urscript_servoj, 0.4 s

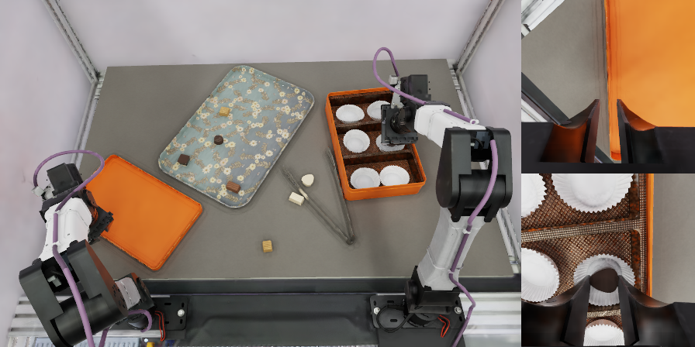R joints -2 112 74 -22 0 -1, 443 -317 43, 49 -1 -87, -2 -100 0, 35. L joints 29 69 35 -35 -11 -26, 186 431 54, 21 35 -91, 84 -55 -1, 23. Camera -166 6 951, 49 3 -87, 0 -100 -4
servoj([-0.0281, 1.9476, 1.2984, -0.3813, 0.0051, -0.0099]) # right
rq_move(158) # right
servoj([0.5103, 1.2004, 0.6192, -0.6079, -0.1917, -0.4485]) # left
rq_move(193) # left

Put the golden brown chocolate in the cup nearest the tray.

servoj([-0.0264, 1.9520, 1.3060, -0.3963, 0.0122, -0.0019]) # right
rq_move(120) # right
rq_move(194) # left
